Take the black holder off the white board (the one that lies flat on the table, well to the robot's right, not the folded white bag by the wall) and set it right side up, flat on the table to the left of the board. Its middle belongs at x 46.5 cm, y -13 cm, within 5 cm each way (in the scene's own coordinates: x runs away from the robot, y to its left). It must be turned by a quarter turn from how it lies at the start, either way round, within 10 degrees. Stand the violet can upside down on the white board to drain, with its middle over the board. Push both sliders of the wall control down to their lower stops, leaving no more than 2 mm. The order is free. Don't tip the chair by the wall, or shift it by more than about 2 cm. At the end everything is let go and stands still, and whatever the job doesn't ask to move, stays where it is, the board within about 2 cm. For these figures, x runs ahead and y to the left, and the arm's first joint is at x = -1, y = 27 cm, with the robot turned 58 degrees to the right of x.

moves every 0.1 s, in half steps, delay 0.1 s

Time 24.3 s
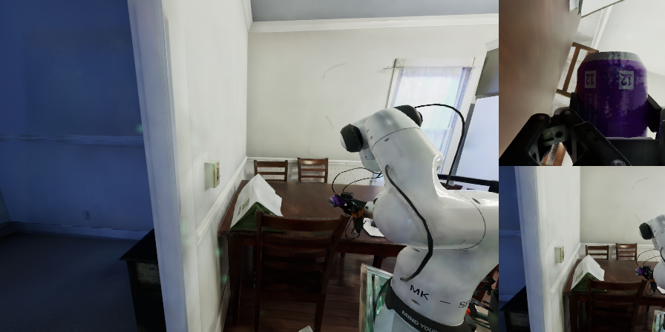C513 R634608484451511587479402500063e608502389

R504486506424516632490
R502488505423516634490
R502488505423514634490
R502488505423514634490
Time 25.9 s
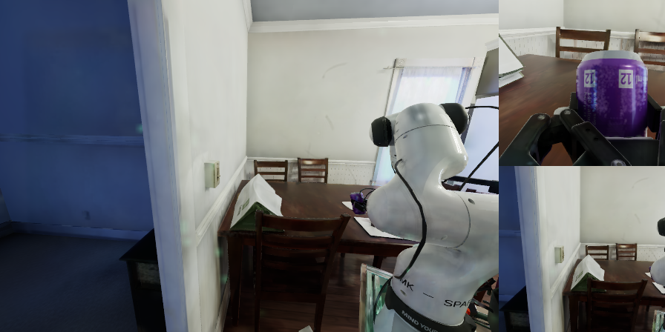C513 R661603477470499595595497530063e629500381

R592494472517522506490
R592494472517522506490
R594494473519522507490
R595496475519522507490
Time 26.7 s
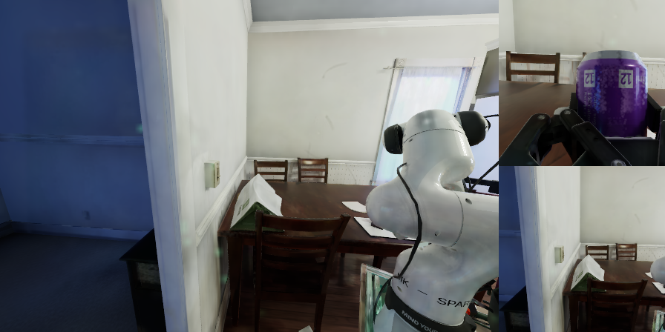C513 R687601467493484598600498507063e639506379

R596512478519524502490
R597518476519526502490
R595522475520526500490
R593530474520528500490
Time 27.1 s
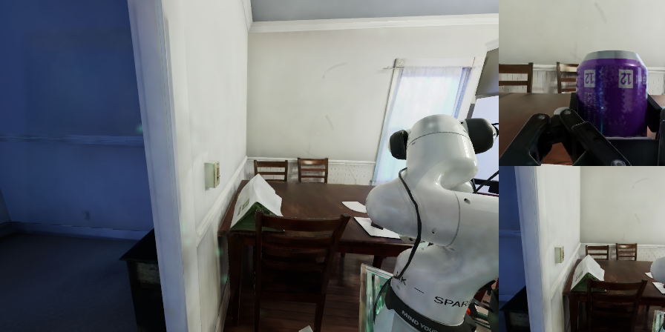C513 R702602462508476597600499491063e645511377

R592538476520528500490e568570472
R590542477521528498490e571574464
R574552483519524498490
R560556488518518499490
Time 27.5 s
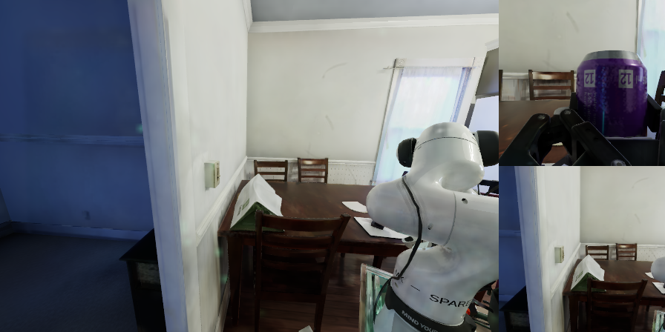C513 R713606458520471593598499479063e651518375

R542556495516512499490
R530550503513508500490e546578471
R525540507512506499490e544566465
R524530505512504499490
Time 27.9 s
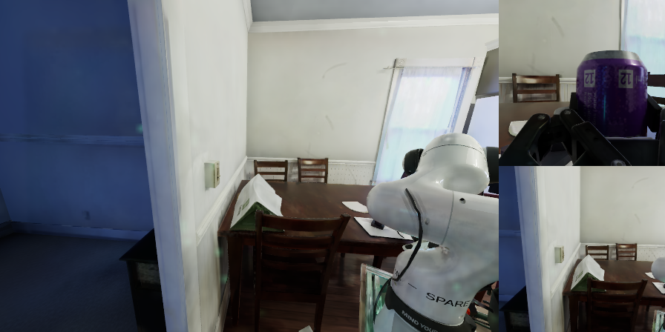C513 R719615455528465590595499470063e658528373

R522518504507502499490
R518516504505500498490
R510516507e526530472
R505518509e527530470
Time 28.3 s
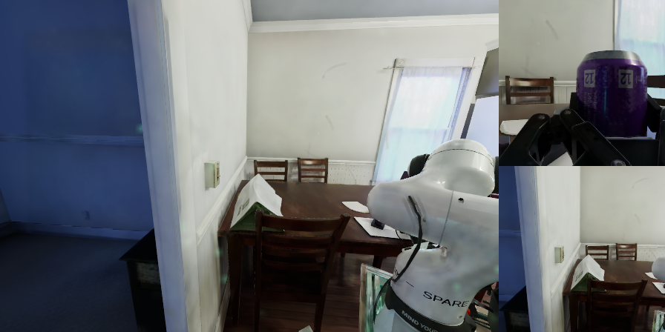C513 R722619454530463588595499468063e661534370

R506516507
R511516505
R511516505
R507512508
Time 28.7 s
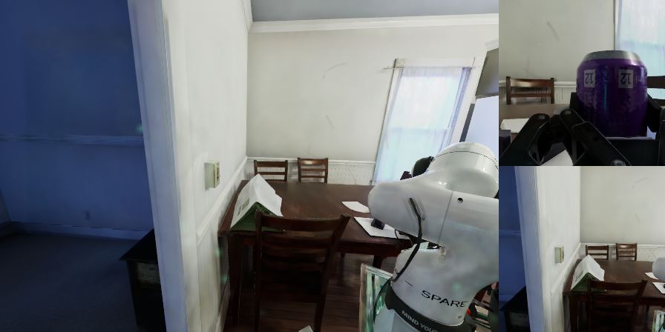C513 R721621454529462588595499468063e663536369

R507510510
R507506510
R507504508
R507504508
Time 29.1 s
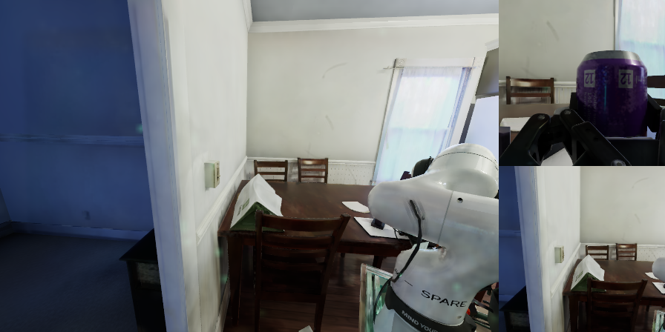C513 R721622455529462588595499468063e663537368

R506504507
R506504505
R505502502
R504502500
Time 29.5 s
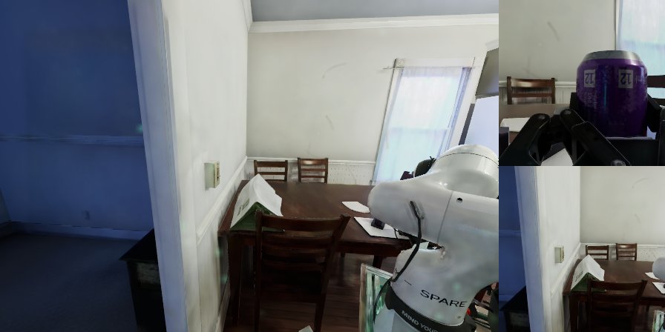C513 R722622455529462588595499469063e664538367

hold
hold
hold
hold
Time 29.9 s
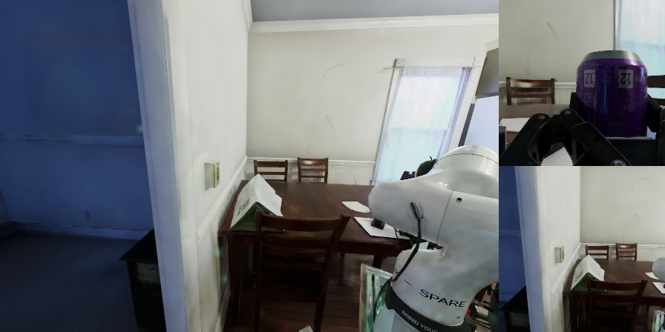C513 R723622455529461588595500469063e664538367

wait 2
R497500501500500500524
R497500501500500500524
R497500501500500500524
R497500501500500500517
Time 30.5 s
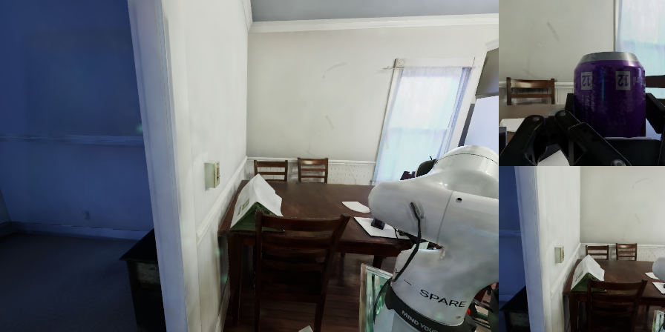C513 R723622455529461588595500469075e664538367

R497500501500500500508
hold
hold
hold
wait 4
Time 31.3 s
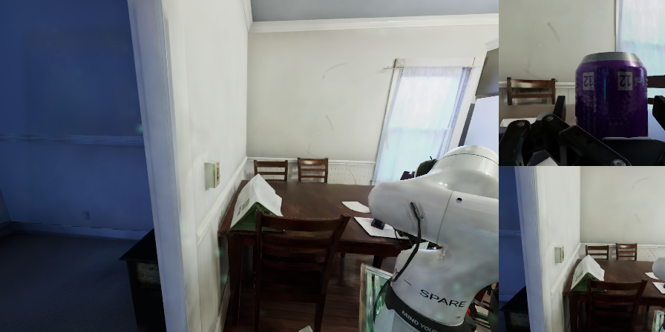C513 R722622456529461588595500469088e664537367

R493468477484502506500
R483436455470506513500
R474410437456508515500
R466386425446508517500
R451392429441502515500
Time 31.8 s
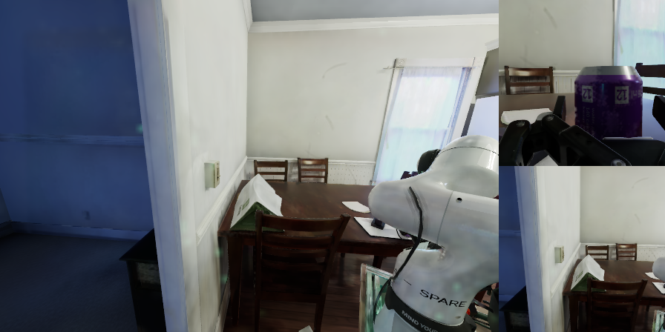C513 R722620453531470590595500467088e663529366

R433408434439498514500
R422432444441492513500
R418448454444488512500
R420460459445486510500
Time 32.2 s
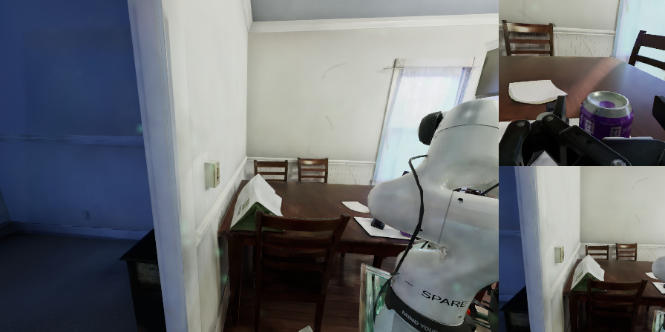C513 R716609446531503595595493469088e651498361

R424466463448486509500
R427470473449488505500
R428474480450488503500
R427482495450486499500
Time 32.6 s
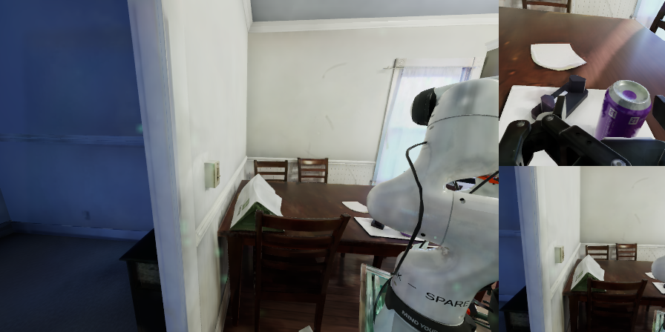C513 R706607443524530592597487479088e638484357

R428488504451484497500
R427496519452482494500
R431502530453482492500
R436508543455482488500
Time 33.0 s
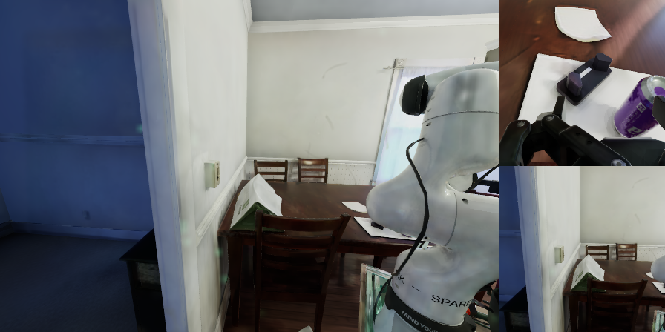C513 R695607445517553583598480493088e628478357

R439512551456482486500
R441516557456482486500
R445520558454482485500
R450526561455482484500
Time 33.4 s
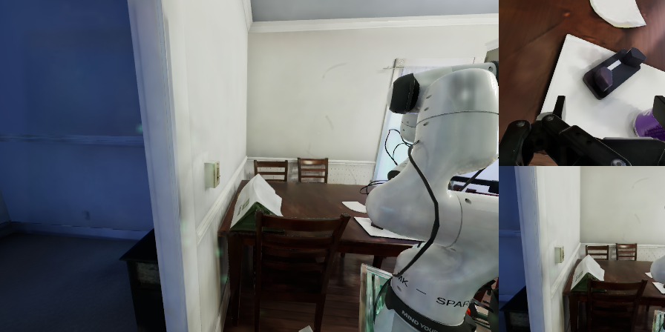C513 R683609451513571570595472511088e622478361

R452532562455482484500
R462536559456482480500
R473536554461484480500
R485530542472490485500
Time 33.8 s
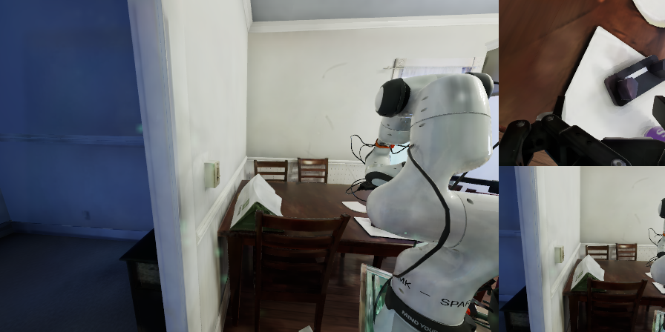C513 R675612458512583555591469528088e619480366

R502530534475488482500
R518530524473484477500
R541532517477480469500
R550536516477476468500
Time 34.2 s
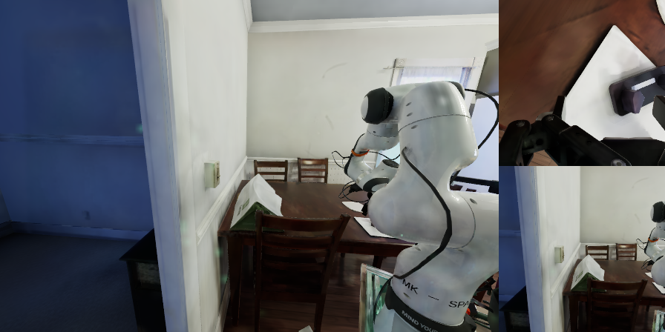C513 R672616464516589543583465543088e613484373

R560536514482474468500
R567532511486478469500
R566526510489480471500
R551518508492486479500
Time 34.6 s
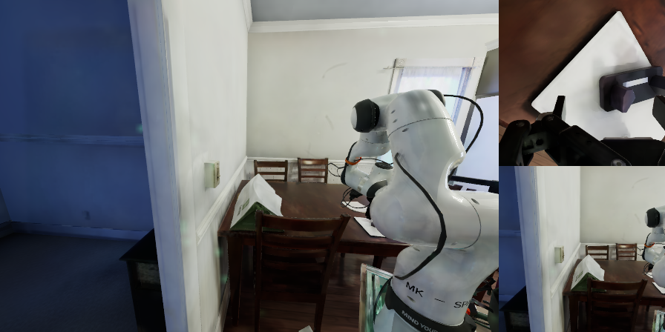C513 R678622465526590536569457558088e609490380

R542514508494486484500
R535510510496486485500
R533506509495488487500
R534508507495488487500
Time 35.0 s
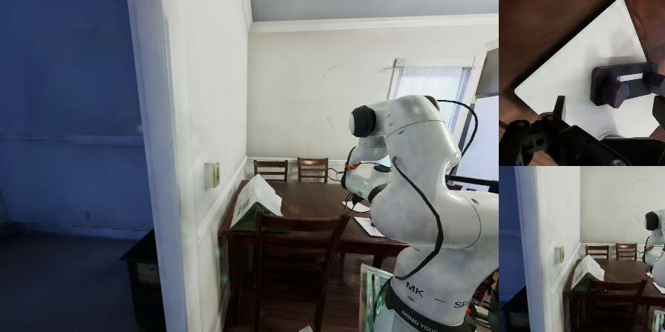C513 R683624465531588535561453564088e610493383

R534508507497490488500
R534508507497490488500
R534510507496490489500
R528508506497492492500
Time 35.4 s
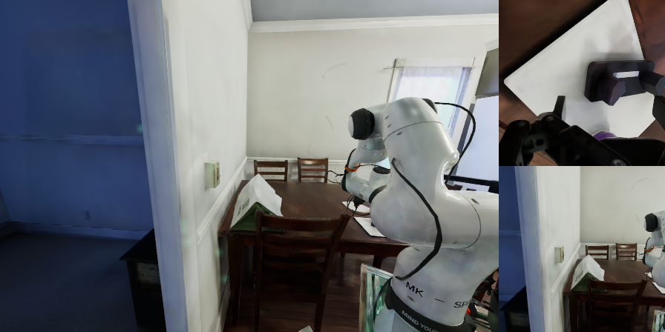C513 R686625465534587535555451568088e610495384

R523504506484460482500
R519502507470426469500
R515500505459400459500
R513502500455390455500
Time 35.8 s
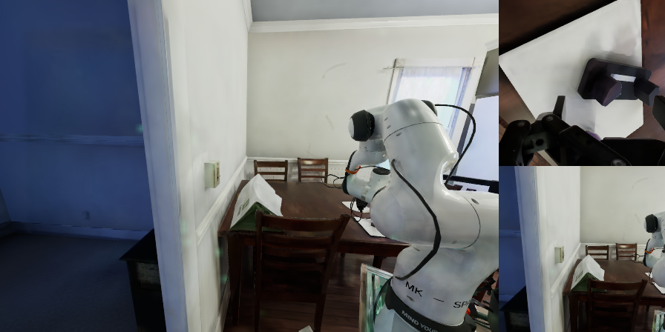C513 R688626466536587534532454583088e612496384

R509502495453386454500
R506502492453384454500
R504502491451382453500
R504500491451382453500
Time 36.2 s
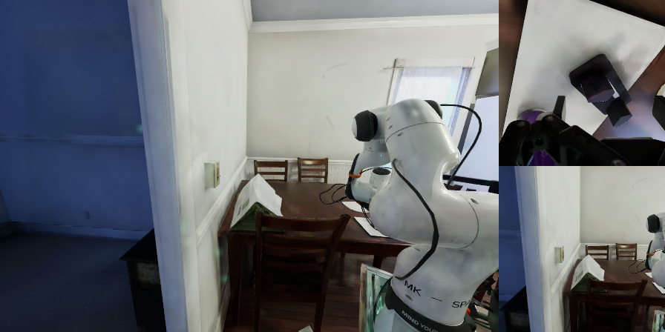C513 R689626467536587535469476592088e614496384

R502498490467416467500
R503496488480452482500
R503494488491478491500
R502494490495490496500
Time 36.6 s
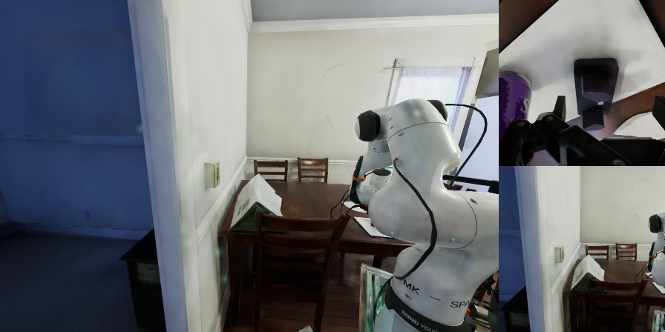C513 R689627467536587535433498575088e617496383

R502494490498494499500
R502494490e509490489
R502494490
R500492491
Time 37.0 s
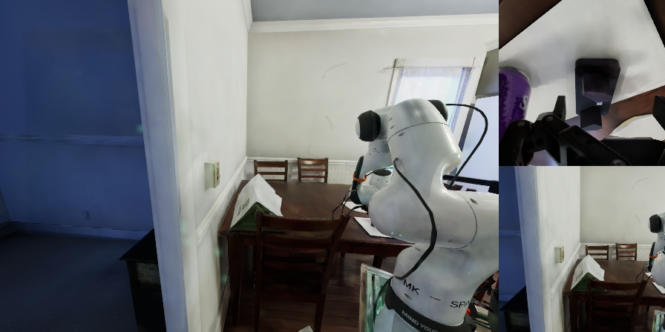C513 R689627466536586535430501571088e617496383

R496492494
R494494499
R493496501
hold
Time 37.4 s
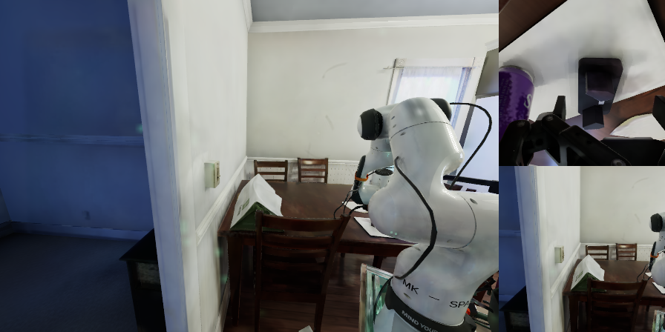C513 R689626466536587535430500571088e618495382

hold
hold
hold
hold
hold
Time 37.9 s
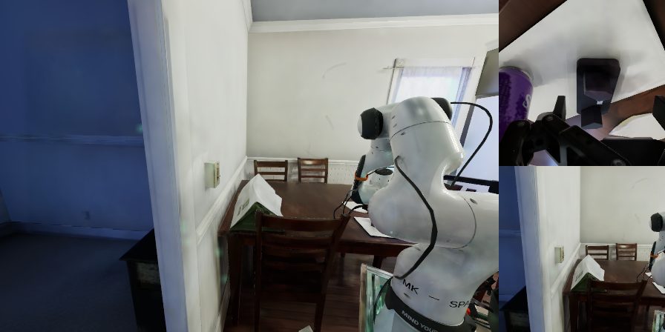C513 R689626466536587535430500571088e618495382

hold
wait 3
R514530508
R524556515
R528570521
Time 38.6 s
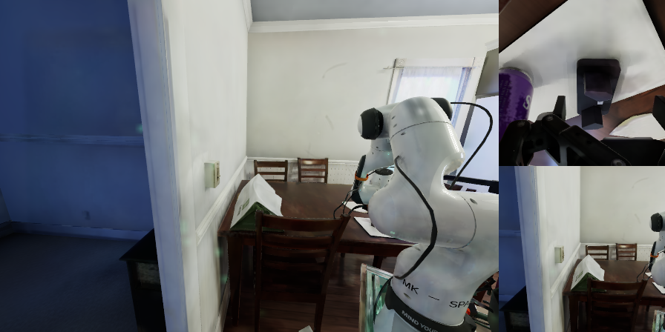C513 R689626465535587535430500571088e618496382

R537586535
R543592546
R537572543
R532560541
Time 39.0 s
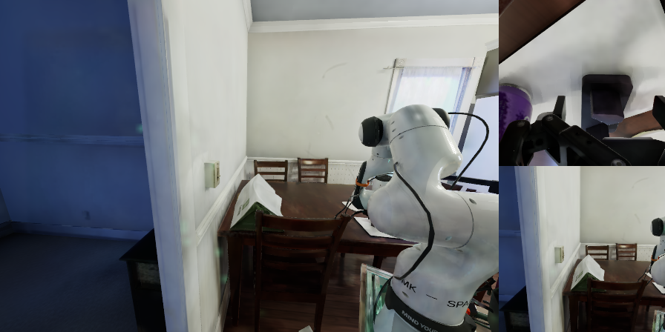C513 R692636466534588533430500572088e622502385

R526546538504500495500
R520534533
R517524530
R513518524
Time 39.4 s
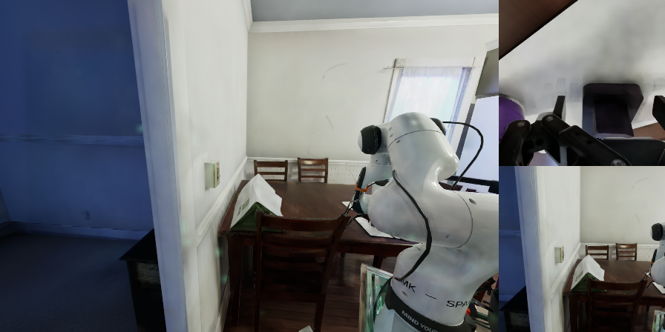C513 R695642469535588533430500572088e624508388

R512514521
R511512518503500497460
R510510516503500497460
R510510516503500497460
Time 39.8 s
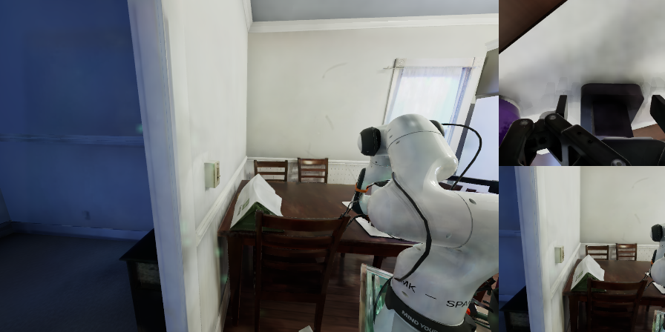C513 R695643470535587534430500572079e625510389

R509510513503500497460
R508510512503500497460
R505510509501500498460
R504510506501500498460
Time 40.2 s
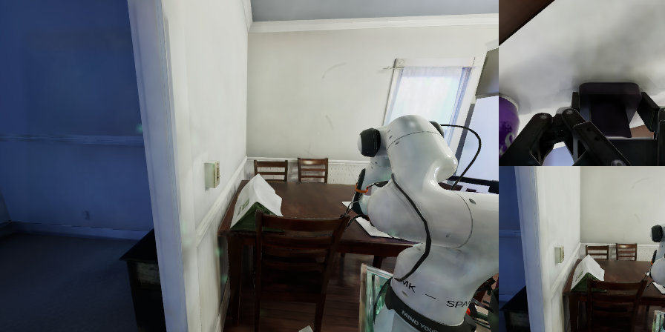C513 R696643471536587535430500572061e625511389

R503510503500500500460
R501510503
R502510501
R500510500
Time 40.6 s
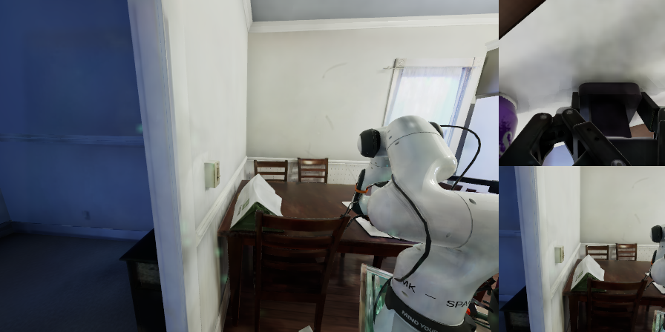C513 R696643472536586535430500572061e625511389

R500510500
R500470500
R500430500
R499432497
R496438494
R493452486
R491468481
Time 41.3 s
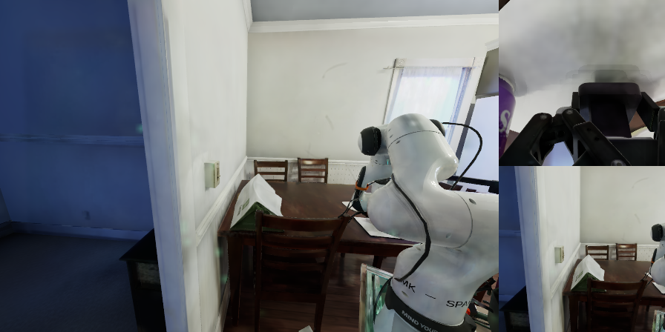C513 R697638474537586537430499572061e625509389

R490474478
R490476478
R489476480
R490478484
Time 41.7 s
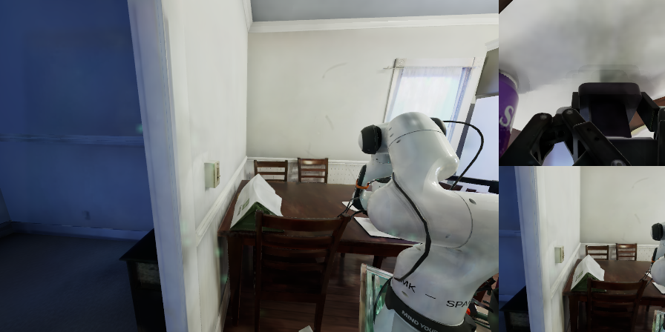C513 R697636473536586536431499572061e624507388

R492484490
R494492495
hold
R504506502
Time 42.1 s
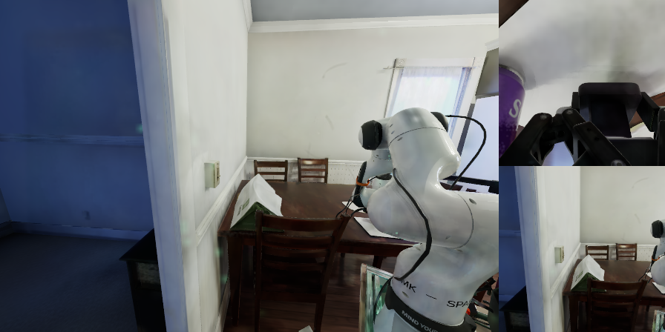C513 R696633472535587535431500572061e623504386

R505506504
R506506505
R506504507
R506504507
R506504507
R506506507
R506504507
R483504508501516498490
R463504509501532498490
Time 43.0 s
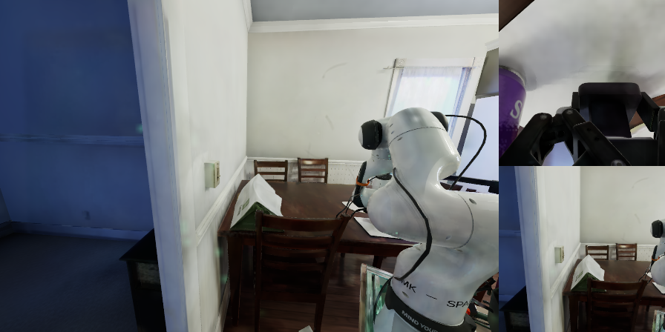C513 R696634471535587534430500572061e623504386

R439504514501546498490
R419502518503552499490
R416502514503556499490
R426502508503558497490
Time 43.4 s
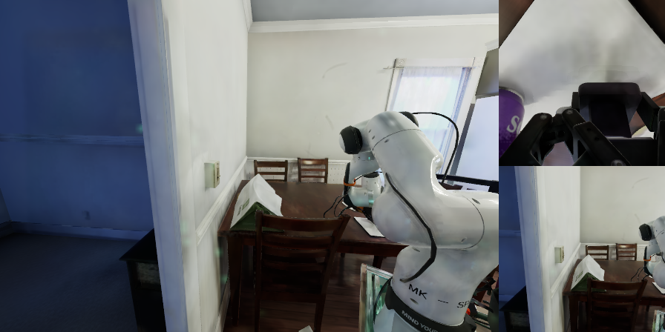C513 R687634472542587526446501584061e605507392

R437502502503560497490
R446502502502560496490
R448502503502560496490
R450504503502560495490
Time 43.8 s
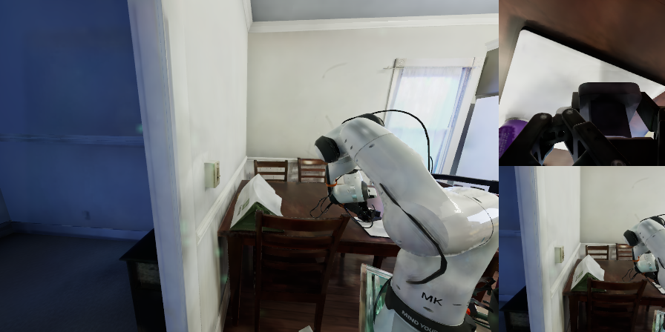C513 R676634473546588515468501595061e586511394

R449504505502560495490
R447506504502560495490
R447506504502560495490
R448506503502560495490
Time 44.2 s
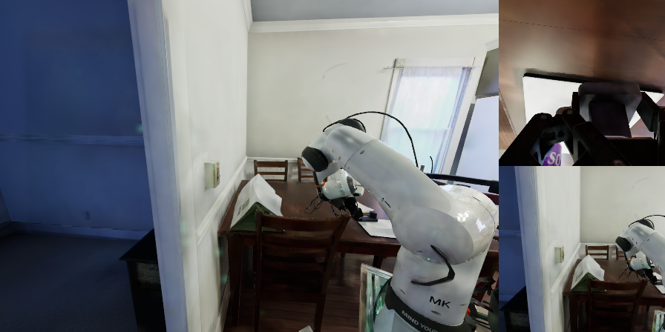C513 R663633474548587500499501600061e572518393

R448504503501560494490
R448504503500560496490
R447504504500560496490
R447504504501560494490
